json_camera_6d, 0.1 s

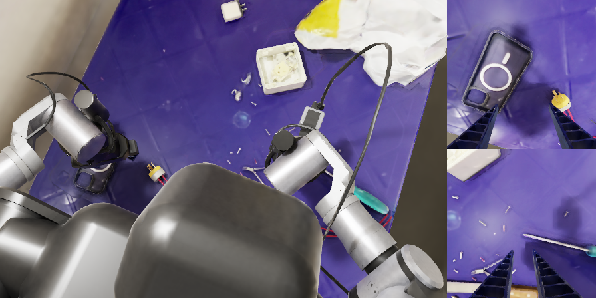R 168 14 1254, 12 -10 99, 94 34 -8, 30. L -245 28 1253, 10 20 98, 97 -22 -5, 77. Camera 1284, 0 -25 -97
{"right": {"position": [0.168, 0.014, 1.254], "rotation": [0.328, -0.935, -0.138, 0.937, 0.340, -0.077], "gripper": 0.030}, "left": {"position": [-0.245, 0.028, 1.253], "rotation": [-0.205, -0.955, 0.215, 0.974, -0.221, -0.053], "gripper": 0.077}}

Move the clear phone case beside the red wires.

{"right": {"position": [0.227, 0.007, 1.267], "rotation": [0.537, -0.830, -0.149, 0.821, 0.555, -0.135], "gripper": 0.025}, "left": {"position": [-0.270, 0.031, 1.250], "rotation": [0.039, -0.997, 0.071, 0.995, 0.033, -0.097], "gripper": 0.087}}
